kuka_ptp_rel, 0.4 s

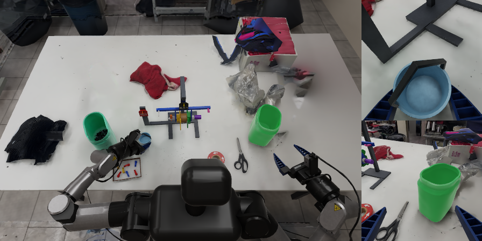R joints 34 -40 -86 -125 55 -77 55, 244 -418 245, 90 35 -28, 37 -93 2, 102. L joints 13 89 5 -122 -73 -26 -54, 410 250 40, 60 -57 -56, -69 -72 -2, 64. Camera -125 43 1157, 51 0 -86, -1 -100 -1

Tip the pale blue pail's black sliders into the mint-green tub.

L: PTP_REL {A1 -3.49, A2 -3.75, A3 -4.74, A4 2.67, A5 0.03, A6 -1.24, A7 4.69}
L: GRIP(53.7)
